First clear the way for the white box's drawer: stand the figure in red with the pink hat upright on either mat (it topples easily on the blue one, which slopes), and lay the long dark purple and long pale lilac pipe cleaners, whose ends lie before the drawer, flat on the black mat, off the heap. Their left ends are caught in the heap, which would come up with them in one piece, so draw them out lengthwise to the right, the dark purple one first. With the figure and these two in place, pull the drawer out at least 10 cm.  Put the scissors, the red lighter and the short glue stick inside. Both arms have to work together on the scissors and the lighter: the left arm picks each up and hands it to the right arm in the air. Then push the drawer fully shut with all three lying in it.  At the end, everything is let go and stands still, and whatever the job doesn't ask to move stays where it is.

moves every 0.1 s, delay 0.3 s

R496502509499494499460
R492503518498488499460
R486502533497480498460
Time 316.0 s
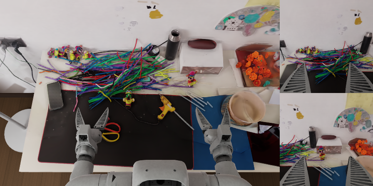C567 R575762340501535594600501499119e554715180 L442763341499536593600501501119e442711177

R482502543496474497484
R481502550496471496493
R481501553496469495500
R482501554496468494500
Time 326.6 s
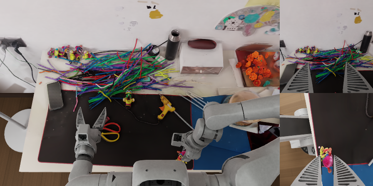C567 R547797293491599490519512598042e625682302 L442764342500537593600502499088e440713179

Re498489503 L505505527494515504460
R499486504 L505506531494516505474
R500475501 L504508533493517505493
R500461503 L503508535492519506500
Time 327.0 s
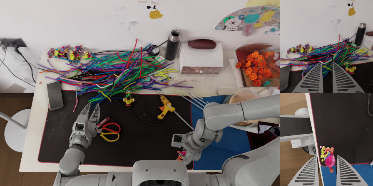C567 R547797292491599489519513597053e625681302 L442768349512546588598506483017e428725190

R501453505 L501508536492519507500e437497575
R503465521 L500508537492519507500
R504480534502499500500 L499508536492518507500
R507496550503499499500e497492503 L498508535492518507500
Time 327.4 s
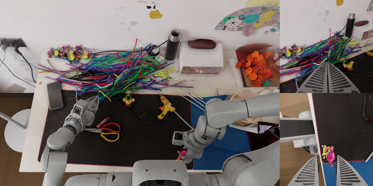C567 R547786292491599488519513597053e625674301 L444773360530557577591508459000e408733214

R508506559e494496508 L497507535493518507500
R510511564502499499500 L495503534494516507500
R510512562 L494501533495514506500
R509512561501499499500 L494498530496512505500
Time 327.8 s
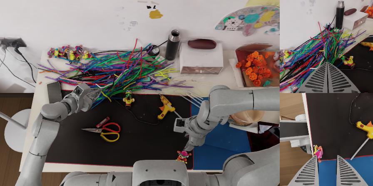C567 R548779307491599491517510598053e625669301 L446780372543569558576508436000e390724242

R507512563502499499500 L493495529497511505500
R508514562501498499500 L494494528498510504500
R509514562501498499500 L493493530499509504500
R509514563502498499500 L496497529498509504500
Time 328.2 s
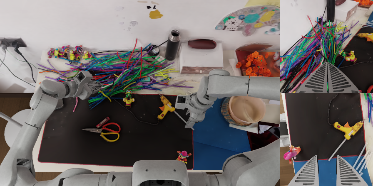C567 R552783334492600495516507599053e621670306 L446785380548577541561504421000e384712265

R509514563502498498500 L498498530498509503500
R510514562501498498500 L503501532498509502500
R510514562501497498500e476519522 L506506532498508502500e518491545
R510521556501497498500e476526519 L509510528500506501500e516492536
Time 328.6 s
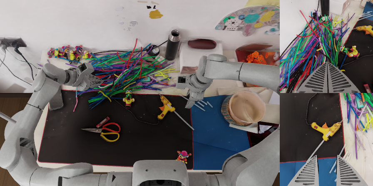C567 R555787361492600498514503599053e615671313 L445789387549583528549501413000e387706281

R507528548501498499500 L507508526502503500500
R505538529 L509515518
R502544514 L510520514
R501540503 L508516510
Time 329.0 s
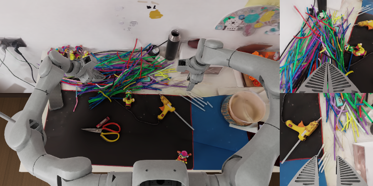C567 R559793385494600500513501599053e606678321 L447795396549585520540499408000e393705296

R500530501 L506512507e506496510
R500515501 L503506505e502494506
R500505501 L498496506
R500499502 L498496504
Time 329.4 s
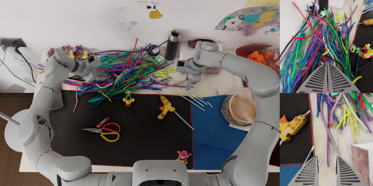C567 R559808391494600500513501599053e600688324 L450802400549585520539499408000e397708301

R501498502 L498498502
R501498502 L499498502
R501498502 L499499501
R501499502
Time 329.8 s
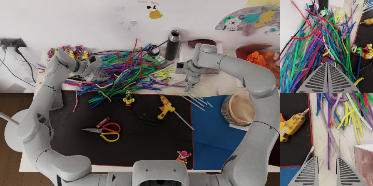C567 R559811390494600500512501599053e599690324 L451803401549585521539500408000e398706302

R502500500
R502500500
hold
hold
hold
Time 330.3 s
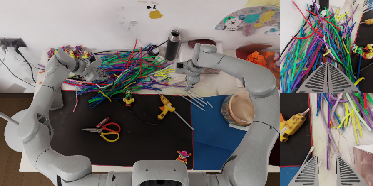C567 R559811391494600500511500599053e599690324 L450803401549585521539500408000e398706302

R501504501500500500464 L500504501
R501509501500500500464 L501509502
R501512499500500500481 L502511502
R500511499 L501510501
R500509499 L500509501
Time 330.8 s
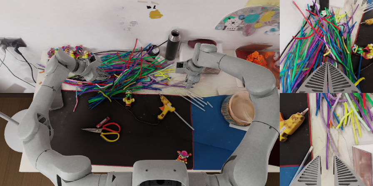C567 R559811392495600501511500599025e599690325 L450803402549584521539500408000e398706303

R500508500 L500510501e503496505
R500508500 L501510501e503495506
R499509500 L499503504
R499509499 L499504503
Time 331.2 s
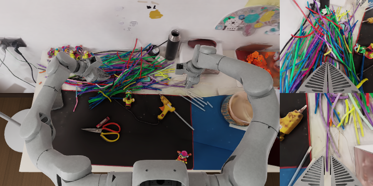C567 R560814392495600501511500599016e598692325 L451807402549585521539500408000e399707304

R499508499 L500505500
R499507499 L501505500
R499506500 L501506499
R498505500 L502506499
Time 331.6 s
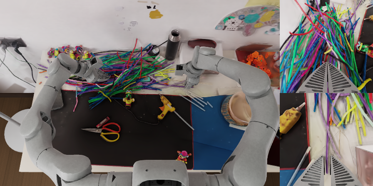C567 R560817392495600501511500599017e597694325 L450809403549585521539500408000e400707305

R498503500 L501506499
R498501500 L501506499
R498499500 L501505498
R498497500 L501505497
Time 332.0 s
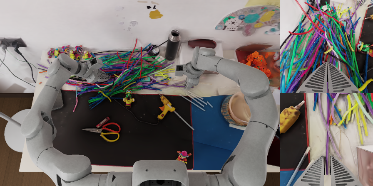C567 R560818392495600500511500599016e597695325 L450811403549584521539500408000e400707305

R498498500 L501505497
R500500500 L501504497
R500502500 L501504497
R500504500 L501504497
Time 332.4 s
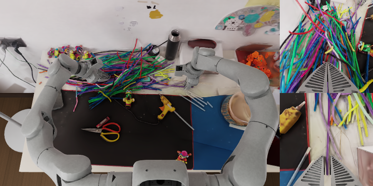C567 R559818392495600500510500599016e597695325 L450811403549584522539501408000e401707306

R499504500 L501504497
R498504500 L500504497
R498502500 L500504497
R498500499 L501504497
R498496499 L501504497
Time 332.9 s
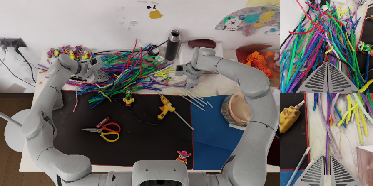C567 R560818392495600500511500599016e597695325 L450811403549584522539501408000e401707306

R498495499 L500504497
R500497500 L500504497
R500500499 L501504497
R500502499 L501504497
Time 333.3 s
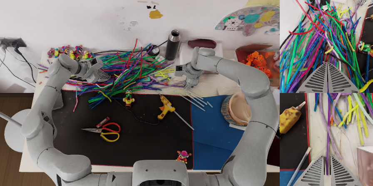C567 R559818392495600501510500599016e597695325 L450811403549584522539501408000e401707306

R500502499 L500504497
R500503499 L500504497
R499504499 L501504497
R499504499 L501504497
R498503499 L500505497
R498503499 L500505497
R498503499 L501504497
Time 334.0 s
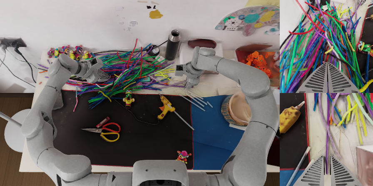C567 R560818392495600501511500599017e597694325 L450811403549584522539501408000e401707306

R498502499 L501504497
R498501499 L500504497
R498499499500501500489 L500504497
R498497499500501500489 L500504497
R498498499499501501495 L500504497
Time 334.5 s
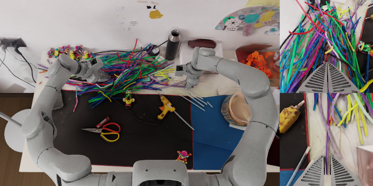C567 R560818392495600501511500599017e597695325 L450811403549584522539501408000e401708306

R498498501 L500505497
R498498500 L500505497
R497499498 L500504497
R497499498 L500504497
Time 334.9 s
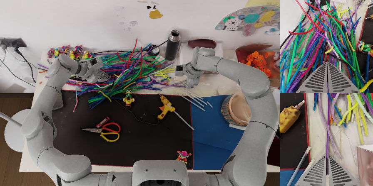C567 R560818392495600501512500599003e597695325 L450811403549584522539501408000e401708306

R498499500 L500504497
L500503497
L500503497
L500503497
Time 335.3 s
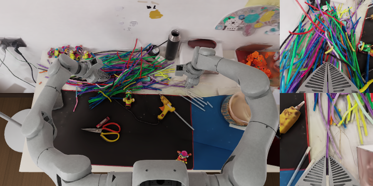C567 R560818391495600500512500599003e597695325 L450811403549584522539501408000e401708306

L500503497
R508500499 L500503497
R515501498500500499500 L500503497
R521501498 L500503497
R524500498 L500503497
R525500498 L500504497
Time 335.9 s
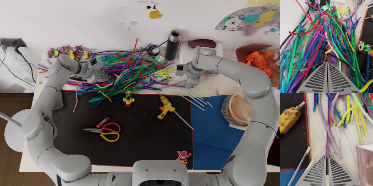C567 R561818391494600500512501599003e598694324 L451811403549584522539501408000e401708306

R525500497 L500504497
R527500497 L499503498
R533500498500500497500 L498503498
R538499497500500495500 L496503498
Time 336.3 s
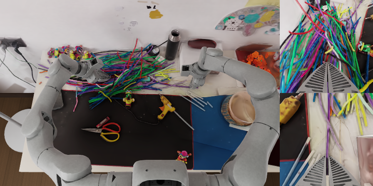C567 R567818390494600500512501599003e602694322 L451811403550584522539501408000e401708306

R544498497500500493500 L497502499
R549498498500501493500e514500490 L497502499
R548498498500501494500e514502489 L497502499
R538500496 L498503500
